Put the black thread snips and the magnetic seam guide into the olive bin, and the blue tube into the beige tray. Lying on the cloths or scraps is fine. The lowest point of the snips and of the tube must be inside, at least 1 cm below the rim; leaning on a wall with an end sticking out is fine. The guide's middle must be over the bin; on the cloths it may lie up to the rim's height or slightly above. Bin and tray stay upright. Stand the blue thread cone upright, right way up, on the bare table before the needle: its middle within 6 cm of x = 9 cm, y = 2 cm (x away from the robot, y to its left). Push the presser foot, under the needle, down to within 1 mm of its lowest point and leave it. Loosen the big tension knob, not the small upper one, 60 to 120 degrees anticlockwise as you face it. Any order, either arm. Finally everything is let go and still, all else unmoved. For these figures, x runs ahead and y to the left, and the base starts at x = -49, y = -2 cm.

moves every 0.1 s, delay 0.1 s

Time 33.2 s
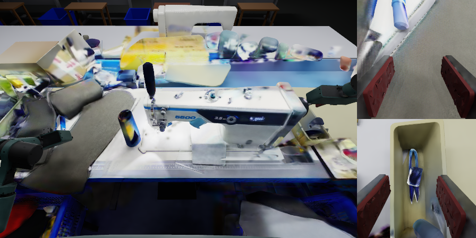C550 R644630377503589546600500493038e653593276 L376653351488582556593490535040e385634247 E500550

R505493462 L475491539486496502500
R504495475500501500500 L483491527491497502500
R502498488 L492496513496499501500
R500500497 L497497504
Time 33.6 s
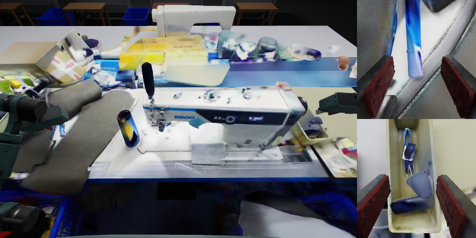C550 R645626363503589546600500492038e660594266 L366650365482590539591500542040e380623273 E500550

hold
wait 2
L497510503499499500500
L495519508499497500500
L494522509500497500500
